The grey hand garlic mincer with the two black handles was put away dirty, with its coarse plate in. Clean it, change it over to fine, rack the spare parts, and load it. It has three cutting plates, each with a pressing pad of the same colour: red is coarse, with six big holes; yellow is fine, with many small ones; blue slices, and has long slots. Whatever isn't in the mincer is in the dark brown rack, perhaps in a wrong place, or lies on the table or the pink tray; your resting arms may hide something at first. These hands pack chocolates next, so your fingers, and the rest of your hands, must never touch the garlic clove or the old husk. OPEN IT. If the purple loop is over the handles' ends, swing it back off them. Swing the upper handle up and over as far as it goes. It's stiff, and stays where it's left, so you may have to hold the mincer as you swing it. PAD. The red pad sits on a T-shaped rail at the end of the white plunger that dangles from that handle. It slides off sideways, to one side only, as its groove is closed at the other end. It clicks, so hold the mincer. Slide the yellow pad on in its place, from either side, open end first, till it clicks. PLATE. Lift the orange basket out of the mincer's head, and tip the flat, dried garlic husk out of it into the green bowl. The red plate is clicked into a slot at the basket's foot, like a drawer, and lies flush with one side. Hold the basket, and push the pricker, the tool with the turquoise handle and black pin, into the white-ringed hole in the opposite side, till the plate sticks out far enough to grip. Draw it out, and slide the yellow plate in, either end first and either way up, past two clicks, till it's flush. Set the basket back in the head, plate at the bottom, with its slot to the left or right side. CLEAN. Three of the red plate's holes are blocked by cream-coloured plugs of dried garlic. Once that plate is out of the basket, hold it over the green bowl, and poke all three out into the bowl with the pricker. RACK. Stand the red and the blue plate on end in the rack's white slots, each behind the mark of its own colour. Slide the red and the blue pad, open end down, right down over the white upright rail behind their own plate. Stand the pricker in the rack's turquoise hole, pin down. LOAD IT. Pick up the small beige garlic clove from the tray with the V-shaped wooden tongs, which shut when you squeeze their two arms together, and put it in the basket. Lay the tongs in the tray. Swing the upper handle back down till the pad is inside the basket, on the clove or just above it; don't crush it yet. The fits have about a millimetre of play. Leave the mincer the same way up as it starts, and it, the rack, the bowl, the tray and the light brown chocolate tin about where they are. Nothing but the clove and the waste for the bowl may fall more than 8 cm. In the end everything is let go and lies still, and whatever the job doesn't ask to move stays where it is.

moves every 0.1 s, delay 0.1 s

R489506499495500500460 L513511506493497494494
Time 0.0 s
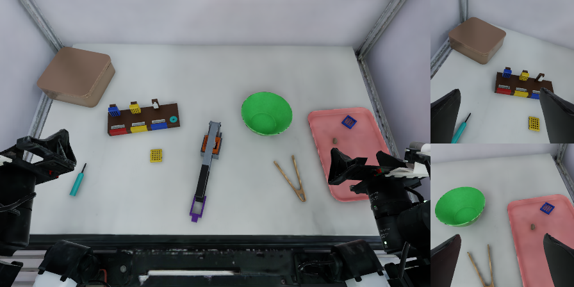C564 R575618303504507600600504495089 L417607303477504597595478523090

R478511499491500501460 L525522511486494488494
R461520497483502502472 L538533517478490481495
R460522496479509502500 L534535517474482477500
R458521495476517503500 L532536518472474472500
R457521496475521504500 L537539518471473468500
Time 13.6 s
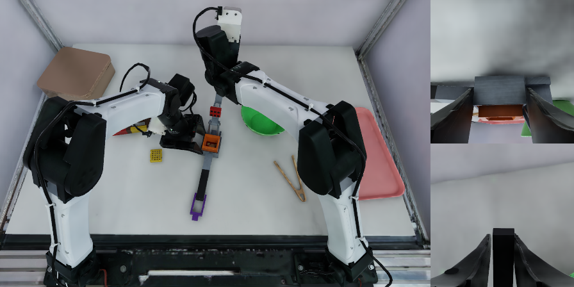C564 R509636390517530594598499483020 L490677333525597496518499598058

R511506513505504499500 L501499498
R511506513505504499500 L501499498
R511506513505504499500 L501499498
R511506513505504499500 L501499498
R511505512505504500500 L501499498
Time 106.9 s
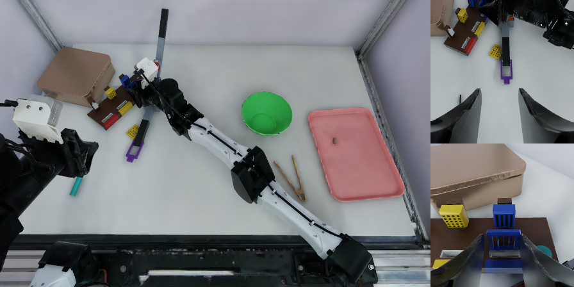C564 R432664382420496560560501580035 L432620308518541589598500481041

R502503501498501497490
R501503501498501497490
R501503501498501497490
R502503501498501497490
R502503501498501497490
R502503501498501497490
R501503501498501497490
R501502501499501497490
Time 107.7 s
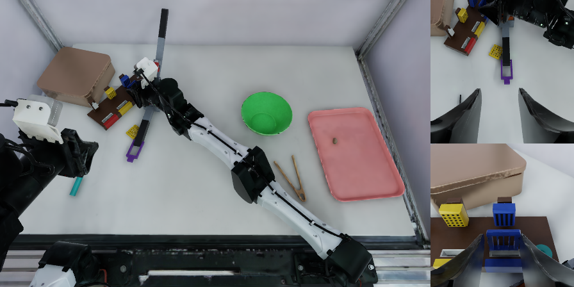C564 R432664382420497560560501580035 L432620308518541589598500481041

R501503501498501497490
R501503501498501497490
R502504501498501497490
R502505501499501497490
R502506501499501497490
R501508501499501497490
R502510501498501498490
R502513501498501498490
R502514501498501497490
R502517501499501497490
R502520501498501497490
R502522501498501497490
R501522501498501497490
R502522501498501497490
R500500500500500500490
R500500500500500500490
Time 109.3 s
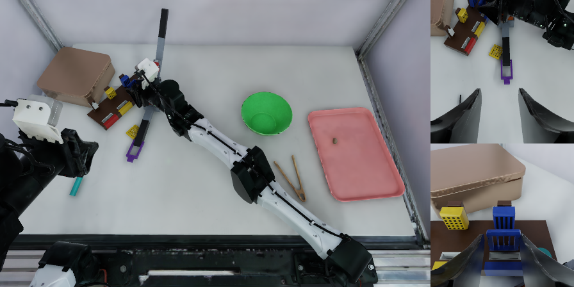C564 R432663383420493560560500580035 L432620308518541589598500481041

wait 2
R501501500497500497490
R502500501495501494490
R502504501495501494490
R502506501496501495490
R501505501496501495490
R501505501496501495490
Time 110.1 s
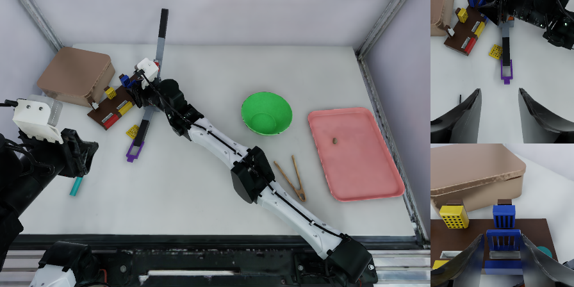C564 R432663382420494560560501580035 L432620308518541589598500481041

R501505501496501495490
R502505501496501495490
R501505501496501495490
R501505501497501495490
R501505501496501495490
R502505501496501495490
R502505501496501495490
R499498498497500497490
R497491495498500498490
R497484493499500499490
R495476494501499500490
R497475497
R497474498502500502490
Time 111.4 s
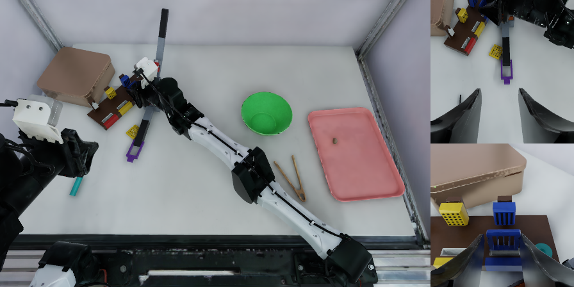C564 R432664382420498560560501580035 L432620308518541589598500481041

R498474498502500502490
R497475498502500502490
R497474498502500502490
R497475498502500502490
R498475498502500502490
R498475498502500502490
R498475498503500503490
R498475499503500503490
R498475499504500504490
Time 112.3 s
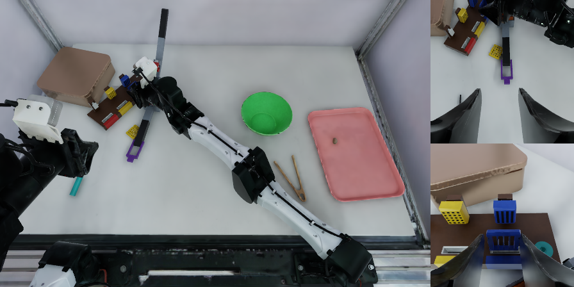C564 R432664382420501560560502580035 L432620308518541589598500481041

R498475500504500504490
R498475500505500504490
R498475500505500504490
R499476500505500505490
R500477502505500505490
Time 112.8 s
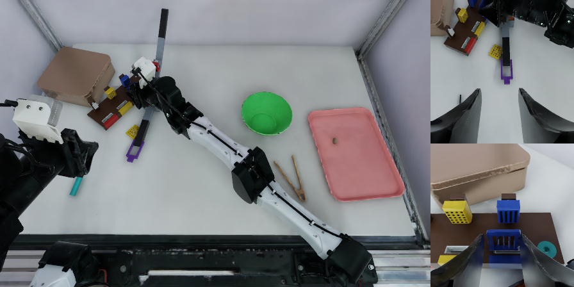C564 R432664381420502559559502580035 L432620308518541589598500481041

R501479503505501504490
R502480503504501504490
R502483503504501504490
R502488502503500503490
R502492502
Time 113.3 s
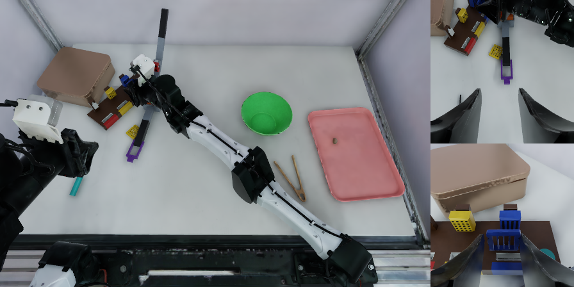C564 R431660381419497559559501581035 L432620308518541589598500481041

R502495502
R502496502
R501497501
R501498500
R501498500
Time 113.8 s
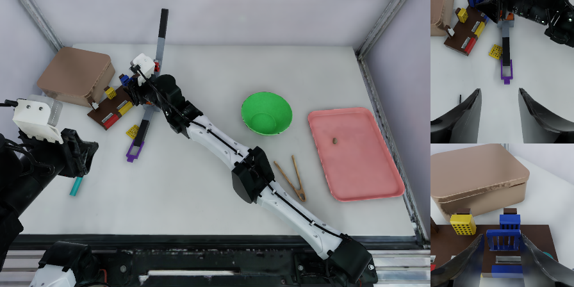C564 R431659381419496559559501581035 L432620308518541590598500481041

R500498500
R499485498 L500500499
R499484497
R499485498
R500486499
R501488500
R501490500
R501490500
R501490499
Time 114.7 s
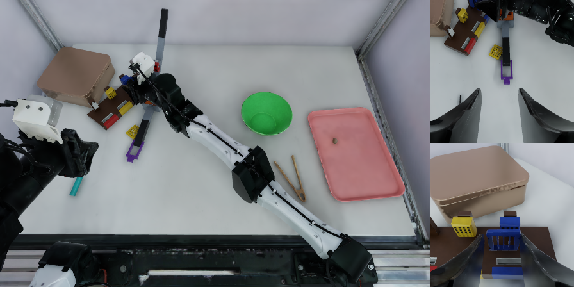C564 R431658381419496559559501581035 L432620308518541590598500481041

R501490500
R500490500
R500492500
R500493499
R500495500
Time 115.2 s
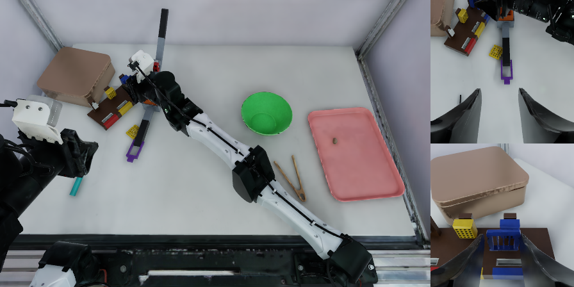C564 R431656381419497559559501581035 L432620308518541590598500481041

R500496500
R501495500
R500496500
R500496499
R500496499
R500495500
R501495500
R501495500
R500495500
R500495499
R500495499
R501495500
R501495500
R501495500
R504469498498497497490 L500501501499500500500
R504469498498497497490
R503469498499497498490
R501468498
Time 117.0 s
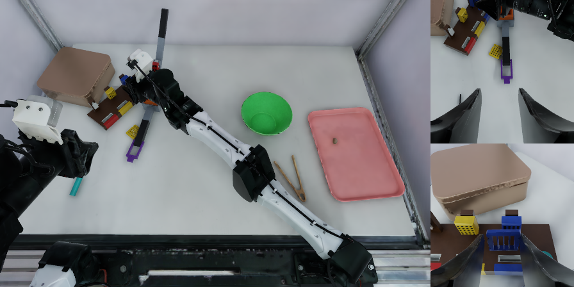C564 R431656380419502558558502581035 L432620308518541589598500481041

R501478499
R501488499
R502491499
R502490500
R502488500
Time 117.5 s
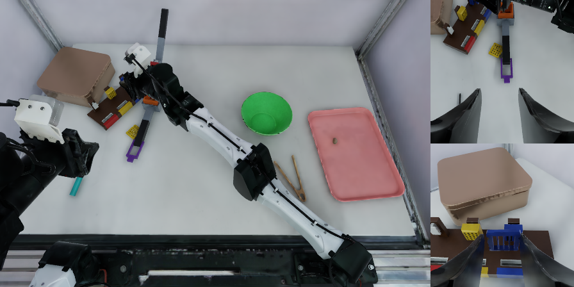C564 R431652380418502557557502582035 L432621308518542589598500481041

R501487500
R500486500 L500498500
R500485499
R499487499
R500491499 L500498500
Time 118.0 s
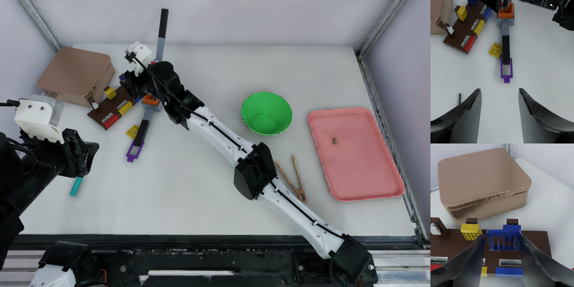C564 R431651380418502557557502582035 L432621308518542589598500481041

R500495499
R500496499
R500496499
R500496499
R500496500
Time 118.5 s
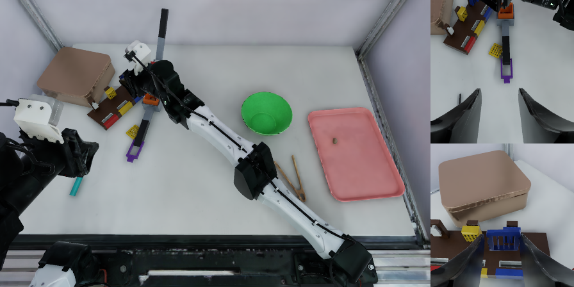C564 R431650380418501557557501582035 L432620308518542589598500481041

R500496500
R500496500
R500495500
R500495500
R500495500
R500495500
R500495500
R500495500
R501494500
R501489501
R501481501500501501490
R501472500
R502462498499501500490
R504457497498501498490
R507467494495500495490
R509487492490501491490
R511511490486501487490
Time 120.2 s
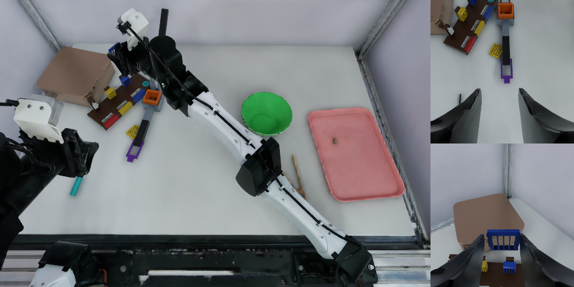C564 R433620378418488556557499582035 L432620308518542589598500481041

R515514486485501486490
R524490478489501489490
R533460470494501495490
R540440462499501499490
R545439456
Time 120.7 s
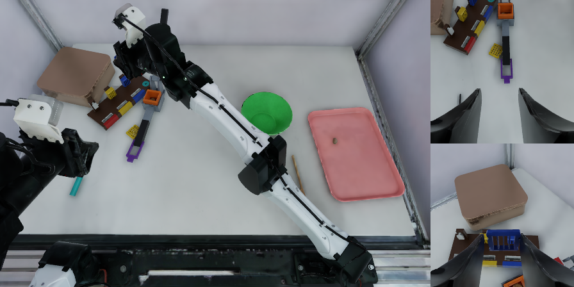C564 R437623375418510556557503582035 L432620308518542589598500481041

R550452451501502502490
R556466445499502501490
R564468438
R571460430500502501490
R570455431502502503490
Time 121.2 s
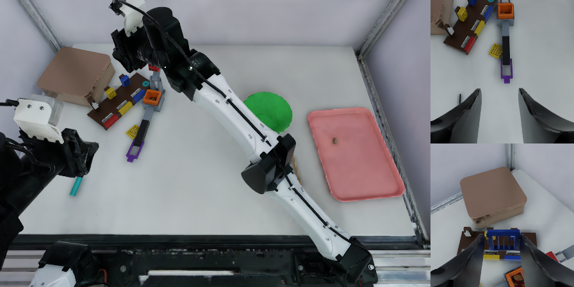C564 R440616372418514556557503582035 L432620308518542589598500481041

R570451432503502504490
R569449433504502505490
R569448432504502505490
R568448432504502505490
R568448432504502505490
R568448431504502505490
R568448431504502505490
R568448431504502505490
R568448431504502505490
R568448431504502505490
R568448431504502505490
R568448432504502505490
R568448432504502505490
R568449432504502505490
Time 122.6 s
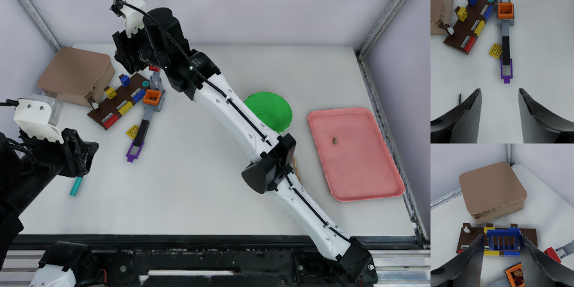C564 R440617372418516556557503582035 L432620308518542589598500481041

R568450432504502505490
R568450432503502505490
R568451431503502504490
R568451431503502504490
R569451431503502504490
R569451431503502504490
R569451431503502504490
R569451431503502504490
R569451431503502504490
R569451431503502504490
R568451431503502504490
R569451431503502504490
R569452431503502504490
R568451431503502504490
R569451431503502504490
R569452431503502504490
R569452431503502504490
R569451431503502504490
R569452431503502504490
R569451431503502504490
R569451431503502504490
R569452432503502504490
R569452432503502504490
R569452431503502504490
R575450425503502504490
R579449421502502504490
R580449420502502504490
R580449420502502504490
R580449420502502504490
R580449420502502504490
R580449420502502504490
R580449420502502504490
R580449420502502504490
R580449420502502504490
R580449420502502504490
R580449420502502504490
R580449420502502504490
R580449420502502504490
R580450420502502504490
R580449420502502504490
R580449420502502504490
R580450420502502503490
R580449420502502504490
R580449420502502504490
R580449420502502504490
R580449420502502504490
R580449420502502504490
R580449420502502504490
R580449420502502504490
R580449420502502504490
R580449420502502504490
R580449420502502504490
R580449420502502504490
R499490501501500501490
R497489503
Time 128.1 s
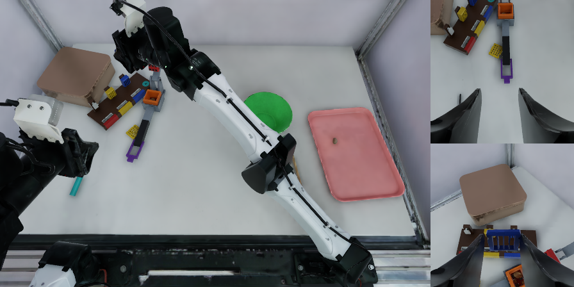C564 R440616372418515556557503582035 L432620308518542589598500481041

R497495504
R493522507497500497490
R487563513490500491490
R482597518484500485490
R480611520481500482490
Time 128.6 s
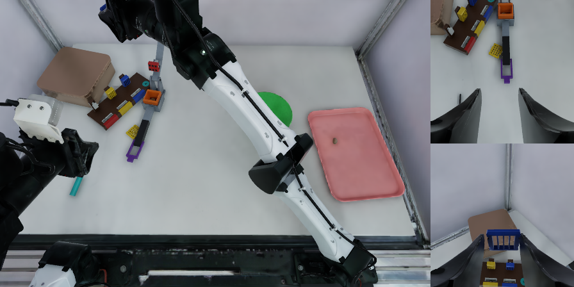C564 R444586368418491556557498582035 L432620308518542589598500481041

R481609520482500482490
R483604518482500483490
R485594516484500485490
R487584514486500486490
R489572511488500488490
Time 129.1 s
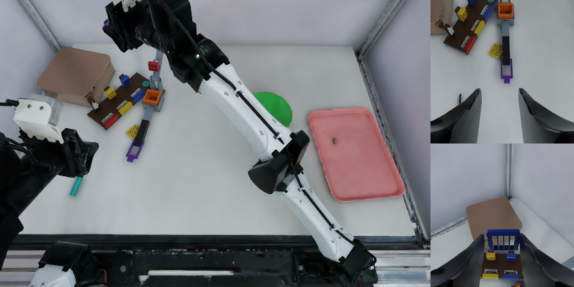C564 R442597370418499557557500582035 L432620308518542589598500481041

R492556508490500490490
R497540503492500493490
R499525501495500495490
R500514500497500497490
R501508500498500498490
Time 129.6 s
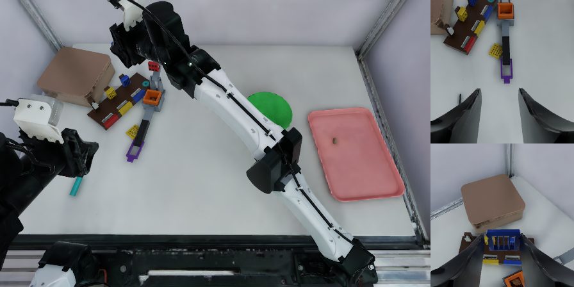C564 R440612372418510556557502582035 L432620308518542589598500481041

R501508499498500498490
R501508499498500498490
R501506499
hold
R501495498
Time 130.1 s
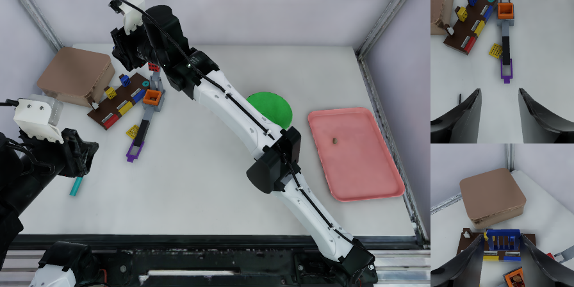C564 R440616373418514556557503582035 L432620308518542589598500481041

R502491498
R502490498
R502487498
R502480498503500503490
R502474498504500504490
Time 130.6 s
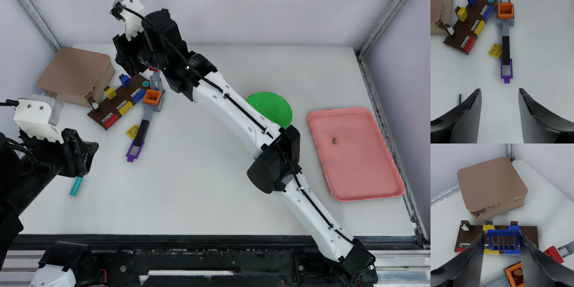C564 R440620372419518555557504582035 L432620308518542589598500481041

R501478499504500504490
R500489500
hold
R499507501
R499510501
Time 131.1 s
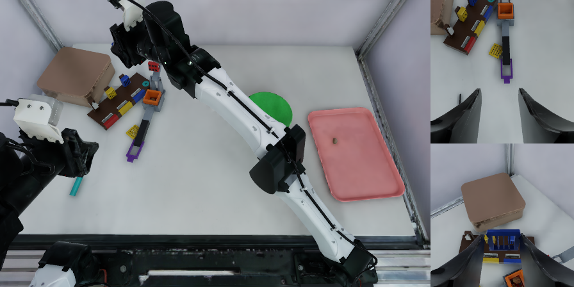C564 R440612372418511556557502582035 L432620308518542589598500481041

R499510501
R499509501
R499509501
R499509501
R499509501
R499510501
R499513501498500498490
R499515501497500498490
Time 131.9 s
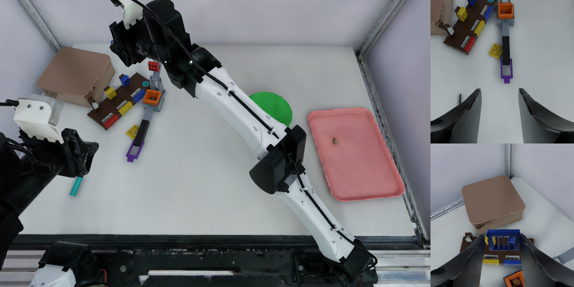C564 R440610372418510556557502582035 L432620308518542589598500481041

R499513501498500498490
R499512501
R499511501
R499509501
R499504500
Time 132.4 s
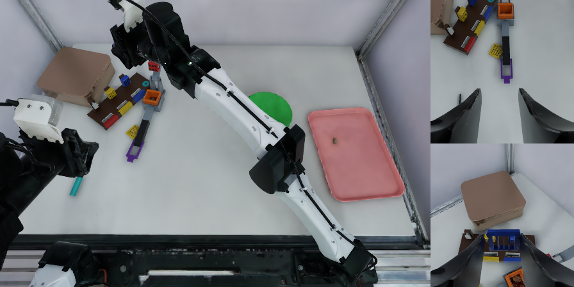C564 R440613372418512556557502582035 L432620308518542589598500481041

hold
hold
R500498500
R501497500
R501497500
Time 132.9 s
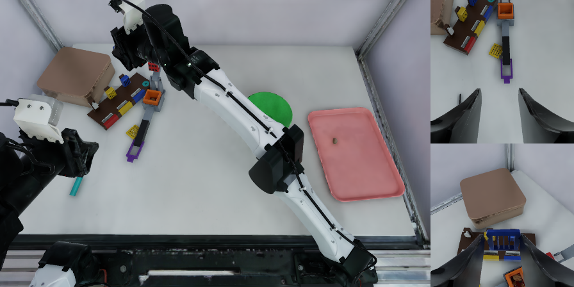C564 R440614372418513556557503582035 L432620308518542589598500481041

R505499495 L500500500500500500506
R509500491 L500500500500500500506
R521496478502500502490 L505513514495500501505
R528467471509500509490 L509527528490500502500
R532444471513501513490 L514544546484500503500
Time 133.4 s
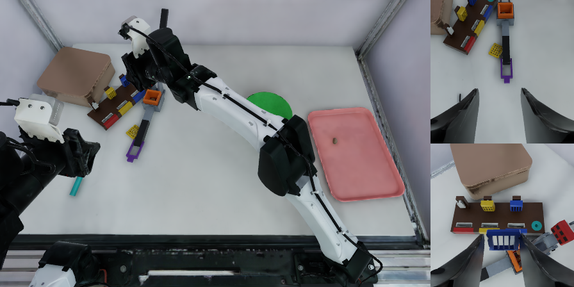C564 R445636368421530553557506582035 L433621309518544588598500480047

R530431477516503515490 L517554558481499504500
R539435481516506515490 L517554563482498504500
R553450480513510511490 L517547566485498503500
R567463478510514508490 L518539569488498503500
R574463480510517508490 L519536571489498503500
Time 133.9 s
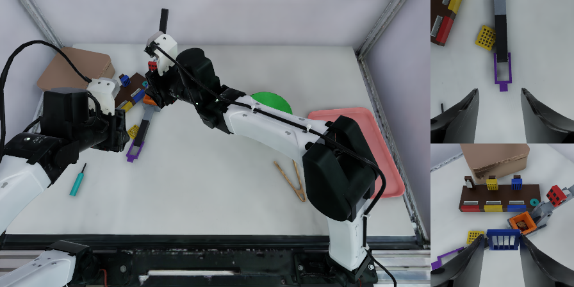C564 R461631355421524557559504580035 L439647329516572567598499478047

R576461480511518509490 L519540568488498503500
R577462480511518508490 L518544562486498503500
R576466479510519508490 L515539549488498503500
R576471479509519507490 L512533537488498503500
R577477478508519506490 L507521515491498503500
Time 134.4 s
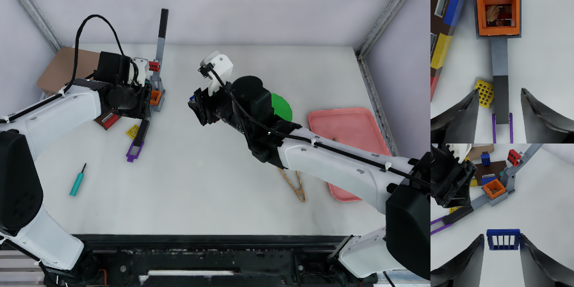C564 R491629343433521572573500568035 L446664356513583554598499479047

R577481478507518505490 L503511502493498502500
R578484477507518505490 L500505492495498502500
R577487476506518504490 L500503492496499502500
R577491474505518503490 L500502494497499502500
R577496474503517502490 L501502495497499501500
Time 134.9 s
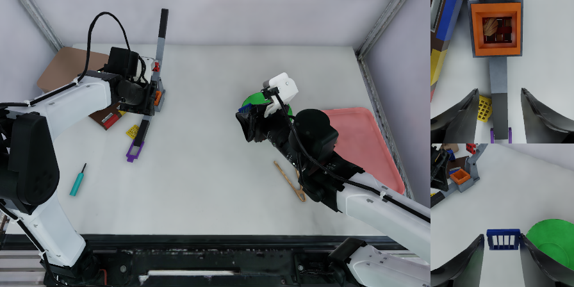C564 R521625332449513585585499552036 L447668359512586550598499479047

R570502475501516500490 L501502496
R563508477498514499490 L500502497
R537511485497508498490 L499502498
R518513492495504498490 L499502499
R503513497495500498490
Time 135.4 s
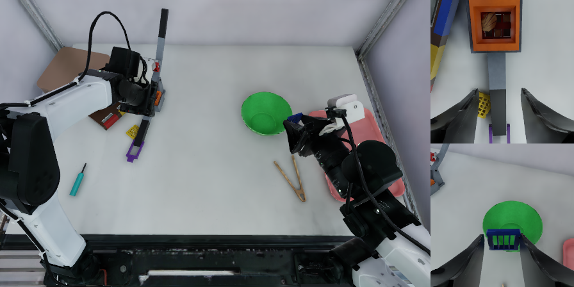C564 R546621325466506594594499534035 L447668358511587548598499480047

R498512498495499498490
R498508499497499499490
R499505499
R499502499
R499502499
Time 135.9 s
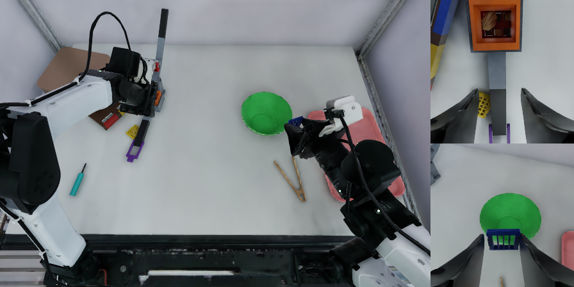C564 R547625324467511594594499534035 L447668358510587548598499480047

hold
hold
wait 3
L500504504501500501500
L500509507
L501514510
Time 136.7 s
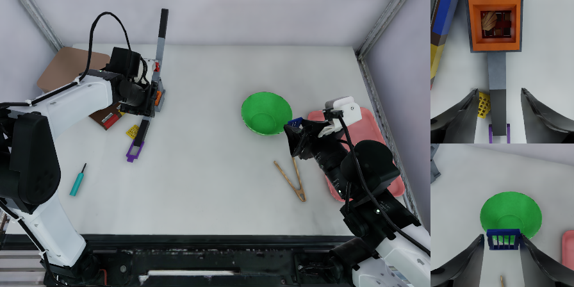C564 R546625324467511594594499534036 L447669358510587547598499480047

L501515513502499501500
L501511513503499501500
L501507513504499501500
L502504513504500500500
L502504512504500500500
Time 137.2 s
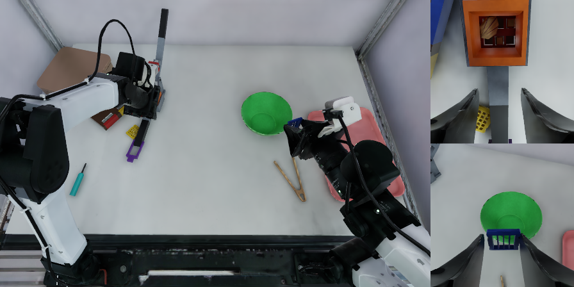C564 R546625324466511593594499534036 L447675360509588546598500481047

L502505511503500500500
L502506510
L502505510
L501502508503500500500
L501499506503500500500
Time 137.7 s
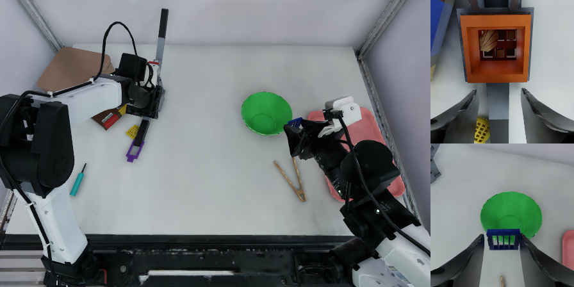C564 R546625324466511593594499534036 L448678362509588546598500481047

L501498505503500500500
L501498504
L500498504
L500498503
hold
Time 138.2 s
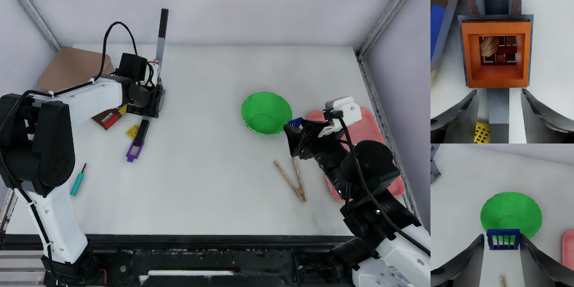C564 R546625324466511594594499534035 L448678363509587548598501481047

hold
hold
hold
hold
hold
L500501498500500500462
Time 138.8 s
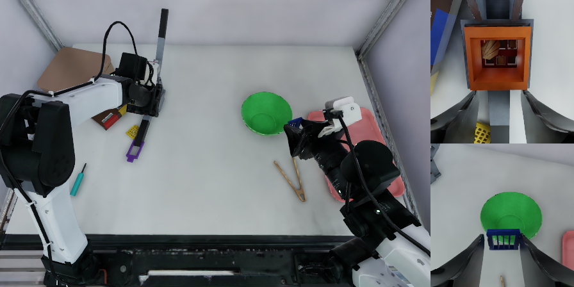C564 R546625324466511594594499534036 L448677364509587549598501481047

L500501498500500500462
L500501498500500500472
L500501498499500500488
L500501498499500500488
L500501498500500500488
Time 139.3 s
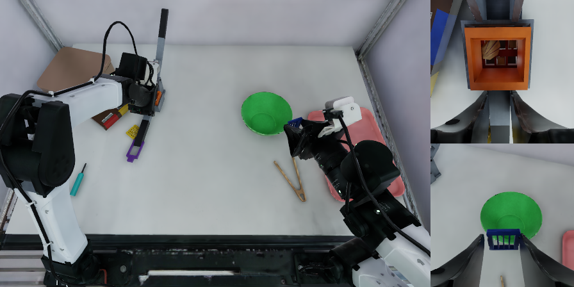C564 R546625324466511594594499534036 L448677364509587549598501481022

L500501498
hold
hold
L500501498
hold
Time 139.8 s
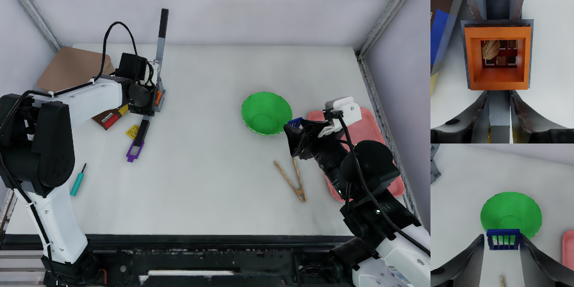C564 R546625324466511594594499534035 L448677364509586550598501481022

hold
hold
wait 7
L507501492
L515501485
L521501479
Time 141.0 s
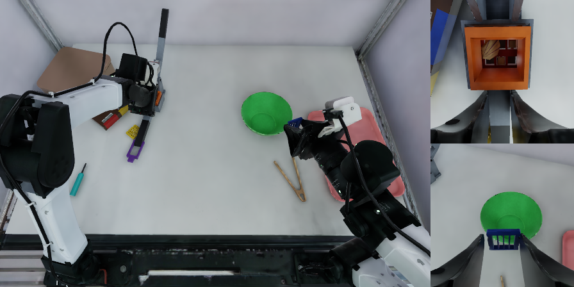C564 R546625324466511594594499534036 L448677364508586551598502481022

L526501475
L528500474497501498490
L528500475498501498490
L528500475
L527500475
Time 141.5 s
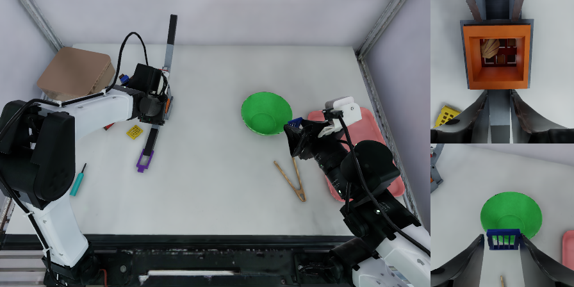C564 R546625324466511594594499534036 L456678356507586551598503482022

L528500476
L528500476
L528500476
L527500476
L527500476
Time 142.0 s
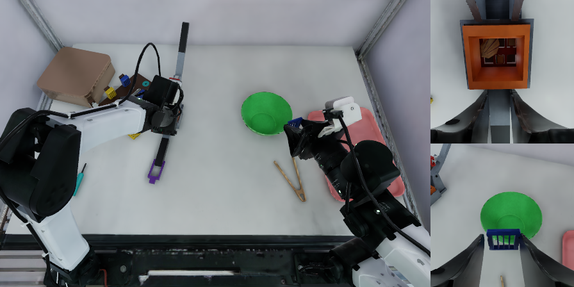C564 R546625324466511594594499534035 L466678347507586551598503481022

L527500476
L527500476
L527500475498500498490
L526500475498500498490
L526501474497500498490
